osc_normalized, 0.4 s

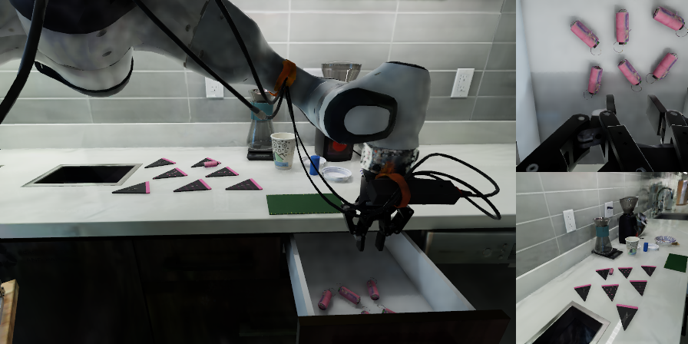R 724 -172 -4, -1 1 -100, -84 55 1, 36. Camera 261 -426 351, 53 76 -38, 82 -58 0

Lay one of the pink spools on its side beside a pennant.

[-0.065, 0.071, -0.196, -0.009, -0.002, 0.263, 0.18]
